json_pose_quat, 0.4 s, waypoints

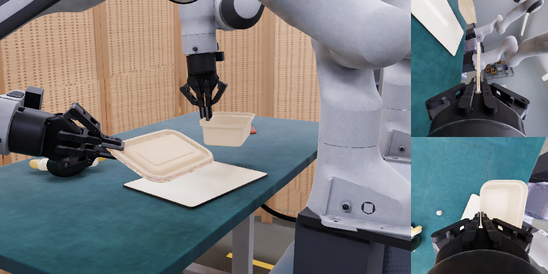R 406 139 147, -9 -3 -100, -93 -34 10, 3. L 298 575 160, -68 -69 -25, -35 1 94, 8. Camera -232 1062 340, 56 -80 -22, -82 -57 0
{"right": {"position": [0.406, 0.139, 0.147], "rotation": [0.039, 0.819, -0.572, -0.030], "gripper": 0.003}, "left": {"position": [0.298, 0.575, 0.160], "rotation": [0.593, 0.687, -0.391, -0.154], "gripper": 0.008}}

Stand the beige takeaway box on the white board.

{"right": {"position": [0.407, 0.256, 0.128], "rotation": [0.041, 0.841, -0.538, -0.030], "gripper": 0.000}, "left": {"gripper": 0.000}}
